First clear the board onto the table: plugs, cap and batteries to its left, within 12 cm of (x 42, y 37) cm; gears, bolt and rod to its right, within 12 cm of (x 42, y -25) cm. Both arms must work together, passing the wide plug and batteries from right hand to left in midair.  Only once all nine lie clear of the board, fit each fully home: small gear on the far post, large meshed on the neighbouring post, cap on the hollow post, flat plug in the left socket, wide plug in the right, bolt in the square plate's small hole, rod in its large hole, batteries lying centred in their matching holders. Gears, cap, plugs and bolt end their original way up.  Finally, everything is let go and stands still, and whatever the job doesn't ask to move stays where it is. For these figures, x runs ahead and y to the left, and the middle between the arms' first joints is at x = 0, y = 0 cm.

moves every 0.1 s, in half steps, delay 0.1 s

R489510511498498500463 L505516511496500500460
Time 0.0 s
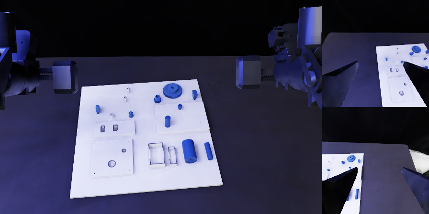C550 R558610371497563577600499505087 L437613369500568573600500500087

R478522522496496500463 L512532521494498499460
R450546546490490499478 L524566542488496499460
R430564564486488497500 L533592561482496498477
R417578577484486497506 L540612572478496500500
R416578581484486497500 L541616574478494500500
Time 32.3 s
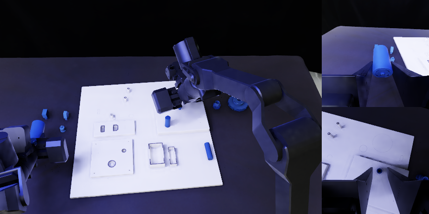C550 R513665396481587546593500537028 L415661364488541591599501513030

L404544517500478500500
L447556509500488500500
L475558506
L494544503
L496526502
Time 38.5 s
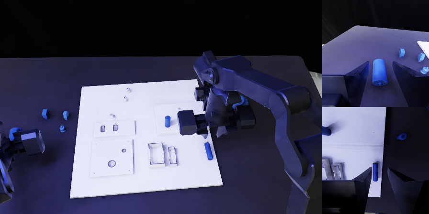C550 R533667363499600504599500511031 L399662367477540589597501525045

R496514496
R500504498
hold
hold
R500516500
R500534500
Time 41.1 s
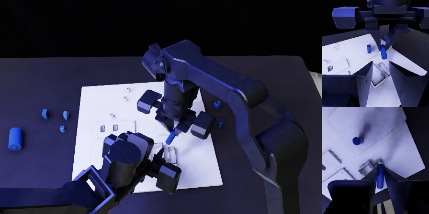C550 R508659362500600499587500450012 L499653350546540579586501450030

L513502509
L506500503
hold
hold
L505506509
L511510517
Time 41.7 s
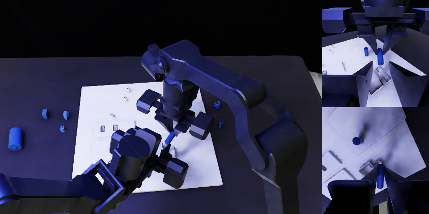C550 R508659362500600499586500449012 L502654353546541579586501449030

L514510523
L516512526
L514510521
L511506515
L505504507
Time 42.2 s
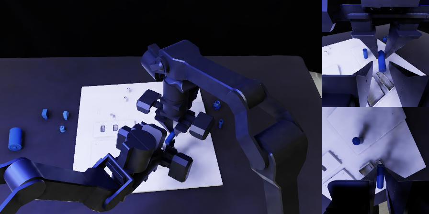C550 R508659362500600499586499449012 L505657358546541579586501449030

hold
L500500500500500500478
L500500500500500500478
L500500500500500500491
hold
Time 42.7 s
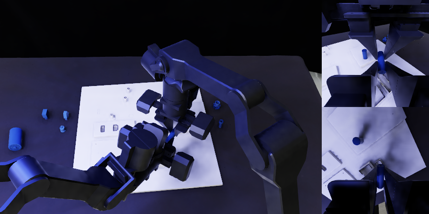C550 R508659362500600499586500449012 L506657358546541579586501449012

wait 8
R500500500500500500516
R500498502500500500516
R500500500500500500510
hold
hold
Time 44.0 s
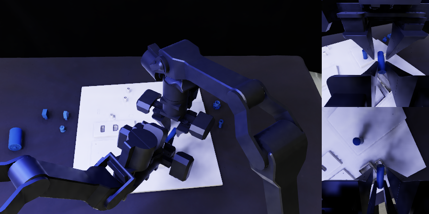C550 R508659362500600499586499449026 L506657358546541579586501449012

hold
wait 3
R500484500
R500466500
R497460506504492500500 L487500487
R497464510510484501500 L476500476
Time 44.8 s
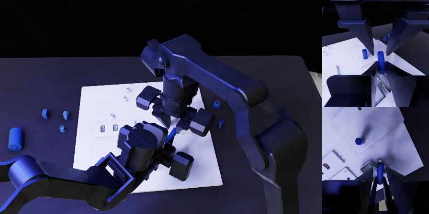C550 R507655362500600500586500449026 L505657358546541579586501449012

R496486524522462500506 L437504468500494500500
R495506536530446499506 L402506469500488500500
R492520541536434497500 L376508495500480502500
R492524543538430497500 L369506522500476502500
R492526545540428498500 L366506534500472500500
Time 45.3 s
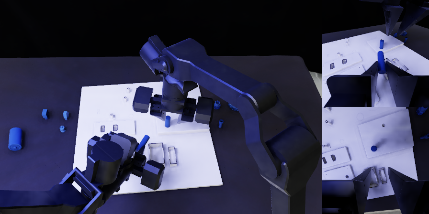C550 R506655370496598521599507489032 L484658354538541583591501458012

R492526545540428500500 L366504534500472500500
R493522537534438499500 L368506534500472500500
R491516531528450499500 L366506534500472500500
R494512520518466500500 L368504534500472500500
R499508514512478499500 L366506536500474500500
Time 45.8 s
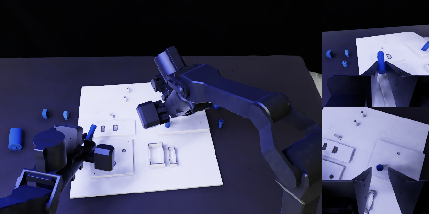C550 R504660379479589542590501543032 L450659363516541590598500482012

R499502506506490501500 L368504536502474500500
L368506536502474500500
L393530530500478502500
L416552522500482502500
L457562512500490500500
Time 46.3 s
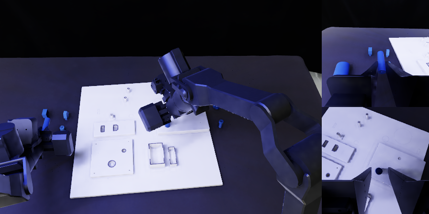C550 R504661381476587543587500549032 L420664371496541591600501504012

L479562506
L496546502
L498528500
L500512500
L500506500
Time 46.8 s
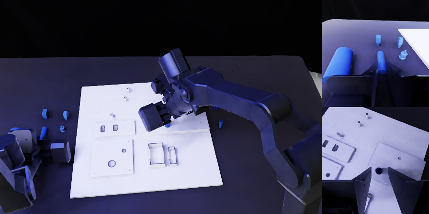C550 R504661380476587543587500549032 L416675372493541591600501507012

hold
hold
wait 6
R498518500 L500498500500500500516
R496534498 L500498500500500500516
R498538500 L500498500500500500510
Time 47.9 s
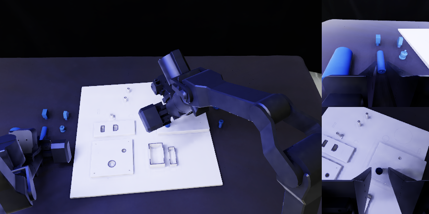C550 R504663380476587543587500549032 L416675372494541591600500506023

R500532500 L498496500
R500518500 L500478500
R500506500 L500460500
R498498502500500500477 L509448507488500499500
R500498502500500500477 L519444512474500498500
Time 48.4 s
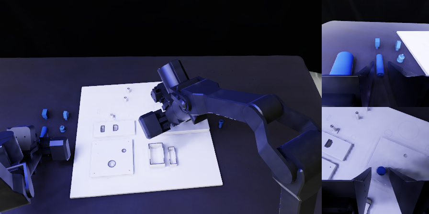C550 R504668380476587543587500549025 L416670372494542591600500506027

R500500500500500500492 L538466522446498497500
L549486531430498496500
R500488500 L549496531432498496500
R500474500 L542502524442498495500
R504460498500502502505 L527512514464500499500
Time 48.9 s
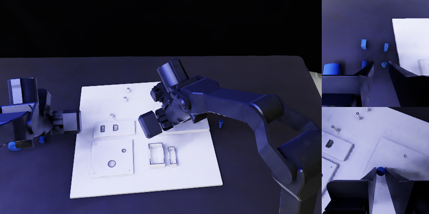C550 R503667380476587543587500549013 L426665378495580560600501507027

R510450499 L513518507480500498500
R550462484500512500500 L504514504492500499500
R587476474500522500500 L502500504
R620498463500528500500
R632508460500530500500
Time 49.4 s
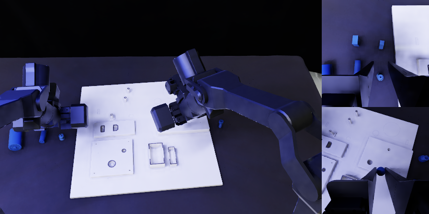C550 R516658376480587545592501540013 L429668379496588548600501507027

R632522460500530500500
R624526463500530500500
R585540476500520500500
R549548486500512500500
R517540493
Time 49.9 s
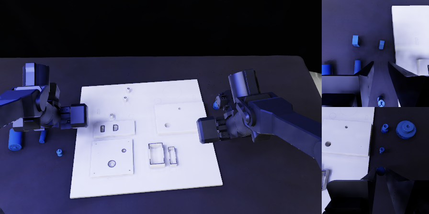C550 R544665368491587549598500517013 L429668379496588548600501507027

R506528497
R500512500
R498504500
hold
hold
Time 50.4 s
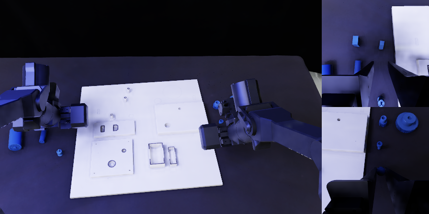C550 R545669368492587549599500516013 L429668379496588548600501507027

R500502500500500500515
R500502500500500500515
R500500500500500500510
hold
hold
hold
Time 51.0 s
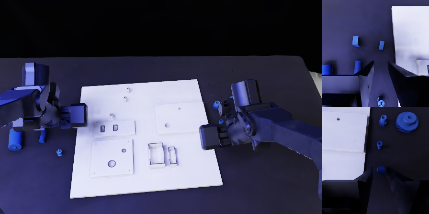C550 R545670367492587549599500516027 L429668379496588548600501507027

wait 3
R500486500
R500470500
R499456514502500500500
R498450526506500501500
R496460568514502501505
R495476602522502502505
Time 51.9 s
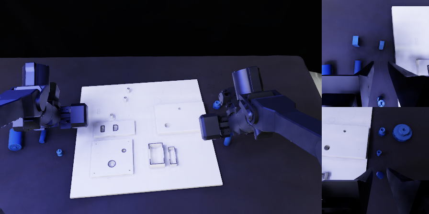C550 R545661372491586551599500516028 L429668379496588548600501507027

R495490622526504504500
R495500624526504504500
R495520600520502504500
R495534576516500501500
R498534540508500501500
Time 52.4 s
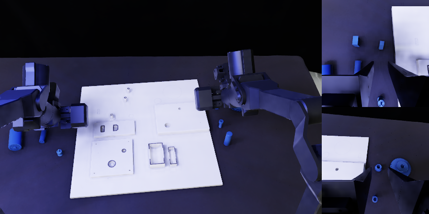C550 R543663399490574566599500514031 L429668379496588548600501507027

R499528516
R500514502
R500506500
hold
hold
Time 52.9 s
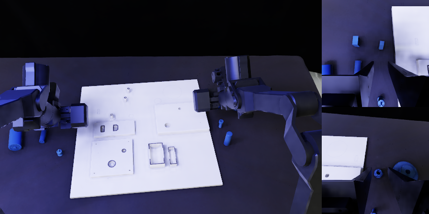C550 R543668402490573568599500514031 L429668379496588548600501507027

L501488494
L501478488
L504480454
L507488422
L508506412
L507518420
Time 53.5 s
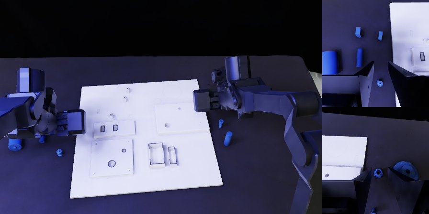C550 R543668402490573568599500514031 L430664369496587548600501507027

L505522450
L502522476
L501512494
L500504498
hold
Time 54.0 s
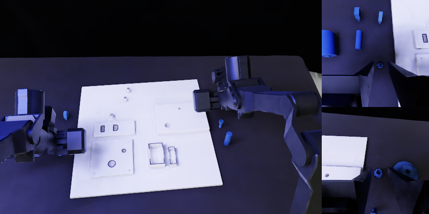C550 R543668402490573568599500514031 L431668360496587548600501507027

hold
L500518500
L500534500
L500538500
L500532500
L500518500
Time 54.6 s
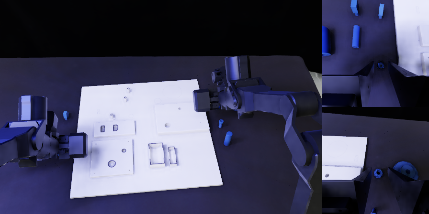C550 R543668402490573568599500514031 L431674360496587549600501507027

L500506500
L500500500500500500481
L500500500500500500481
L500500500500500500495
hold
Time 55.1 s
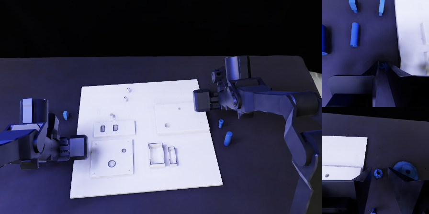C550 R543668402490573568599500514031 L431675360496587549600501507010

hold
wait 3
L500480500
L500462500
L497446528
L495442552
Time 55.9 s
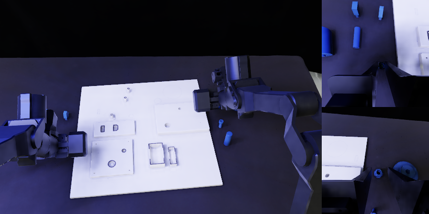C550 R543668402490573568599500514031 L431670361496587548600501507010

L490470583
L489504599
L491540574
L494556540
L499550512
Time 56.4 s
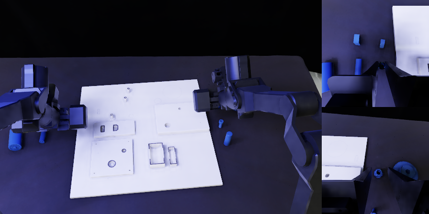C550 R543668402490573568599500514031 L428670379496587549600501507010

L500530504
L500512500
L500506498
L500504498
hold
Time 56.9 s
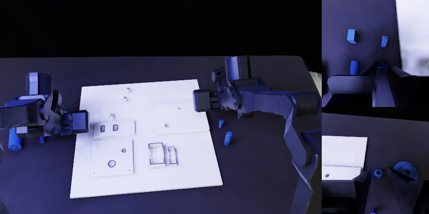C550 R543668402490573568599500514031 L428675380496587549600501507010

hold
L500502498500500500516
L500500500500500500516
L500500498500500500509
hold
L500484500
L500470500
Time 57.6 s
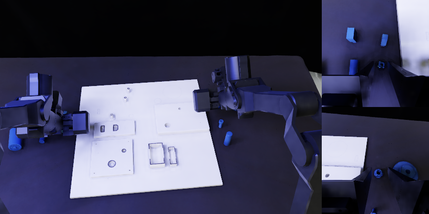C550 R543668402490573568599500514031 L428675379496587548600501507026

L500452500
L500444500
L502462498
L502482498
L502508498
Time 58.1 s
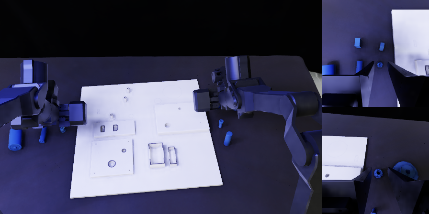C550 R543668402490573568599500514031 L429666379496587549600501507026

L500518500
L500516500
L500506498
hold
hold
